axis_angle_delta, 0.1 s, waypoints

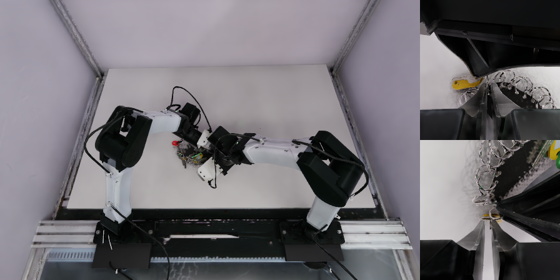R 272 -33 41, 24 30 -93, 66 65 38, 3. L 282 -6 41, -39 -84 -38, -86 47 -18, 2. Camera -115 -1 853, 49 3 -87, 0 -100 -3

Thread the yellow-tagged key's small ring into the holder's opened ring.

right position: -0.1 -0.1 0.1; rotation: -0.48 0.34 0.81 0.6; gripper: 0.0
left position: 0.1 -0.1 0.0; rotation: -0.74 -0.61 -0.28 0.4; gripper: 0.0
